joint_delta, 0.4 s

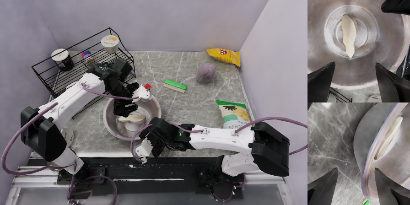R joints 66 82 43 -15 -2 -71, 163 1 88, 21 56 -80, 60 57 56, 68. L joints -33 93 84 -68 22 55, 255 102 177, -2 -43 -90, -100 2 2, 73. Camera -123 8 861, 51 -2 -86, -1 -100 2

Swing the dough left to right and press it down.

R500495503528501500501 L500500500500500500499
